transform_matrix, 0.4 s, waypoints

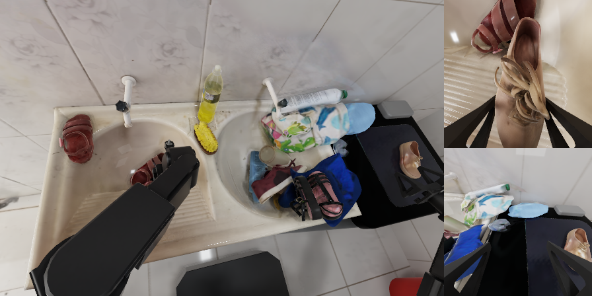R 390 -513 132, 94 1 -35, 4 -100 6, 97. L 517 253 -15, -12 19 -97, 8 -98 -20, 71. Camera 337 240 638, 39 -25 -89, -21 -96 18
right matrix: 0.351 0.036 0.936 0.390 0.069 -0.998 0.013 -0.513 0.934 0.061 -0.352 0.132; gripper: 0.097
left matrix: 0.990 0.080 -0.118 0.517 0.102 -0.977 0.189 0.253 -0.101 -0.199 -0.975 -0.015; gripper: 0.071

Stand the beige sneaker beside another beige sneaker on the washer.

right matrix: 0.238 0.319 0.917 0.380 0.225 -0.937 0.267 -0.422 0.945 0.143 -0.295 0.155; gripper: 0.098
left matrix: 0.909 -0.407 0.085 0.477 -0.414 -0.904 0.105 0.226 0.034 -0.131 -0.991 0.094; gripper: 0.030
